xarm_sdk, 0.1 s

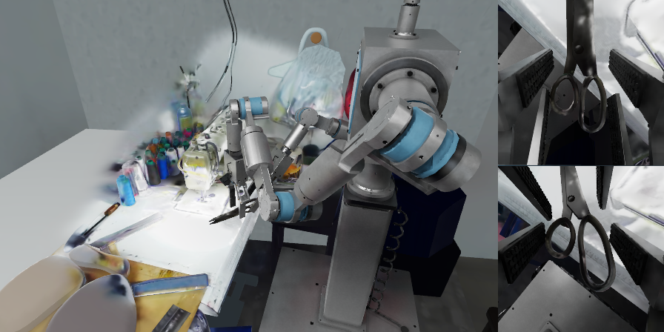R 375 42 66, 45 48 -75, 60 -79 -14, 68. L 405 73 61, 0 -1 -100, 72 -69 0, 58. Camera 123 890 754, 24 -82 -52, -96 -28 -1
right.set_servo_cartesian([375.3, 41.9, 65.6, -169.2, -40.1, 30.2])
right.set_gripper_position(623)
left.set_servo_cartesian([404.7, 72.6, 61.0, 179.9, 0.4, 46.1])
left.set_gripper_position(529)

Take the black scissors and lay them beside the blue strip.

right.set_servo_cartesian([375.2, 42.0, 65.7, -169.1, -40.2, 30.1])
right.set_gripper_position(248)
left.set_servo_cartesian([404.5, 72.6, 60.9, 179.9, 0.4, 46.0])
left.set_gripper_position(527)
